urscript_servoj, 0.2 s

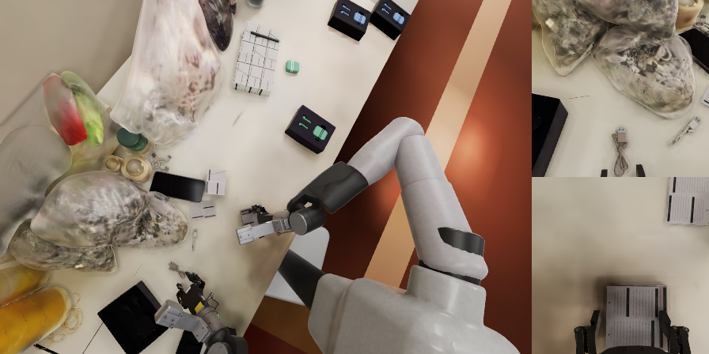R joints 11 65 -53 -130 83 48 -41, 279 -159 33, 32 20 -93, 54 -84 0, 70. L joints -11 30 42 -110 -59 49 40, 435 85 43, 60 -22 -77, -35 -94 -1, 35. Camera 409 -186 782, -15 -18 -97, -93 -31 20
servoj([0.1941, 1.1422, -0.9177, -2.2736, 1.4399, 0.8329, -0.7158]) # right
rq_move(1) # right
servoj([-0.1912, 0.5257, 0.7348, -1.9165, -1.0347, 0.8594, 0.6934]) # left
rq_move(127) # left

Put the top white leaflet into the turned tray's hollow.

servoj([0.1962, 1.1456, -0.9164, -2.2746, 1.4364, 0.8337, -0.7192]) # right
rq_move(2) # right
servoj([-0.2256, 0.4884, 0.7512, -1.8475, -1.0159, 0.8365, 0.6756]) # left
rq_move(125) # left
